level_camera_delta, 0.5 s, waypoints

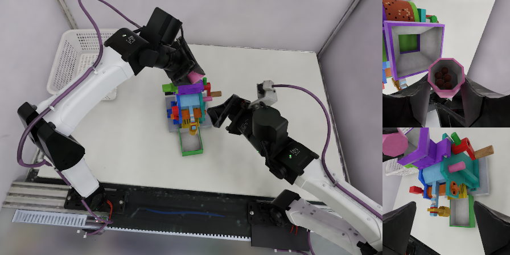R 102 600 363, -41 31 86, 78 60 16, 85. L 19 541 456, 50 72 47, 73 -65 23, 40. Camera 829, 1 89 46, 100 -1 0

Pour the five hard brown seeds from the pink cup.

R500500500500500500501 L501502499459503468460
